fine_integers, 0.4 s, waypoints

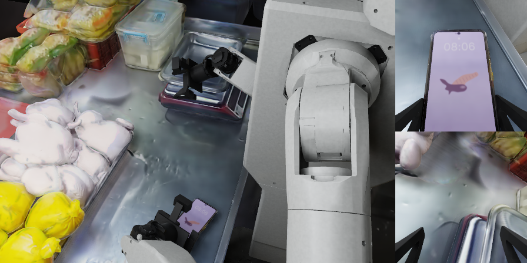R 445 -227 182, 80 4 -60, 34 -86 39, 89. L 258 197 33, -23 -68 -70, -95 31 1, 81. Camera 60 661 911, 23 -67 -70, -95 -33 0
44478,-22744,18188,25373,7320,12783,8853,25778,19715,3336,14315,-19566,5868,8121

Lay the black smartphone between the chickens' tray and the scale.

44477,-22744,18187,25379,7322,12774,8830,26501,18787,4513,16540,-18196,6838,5894
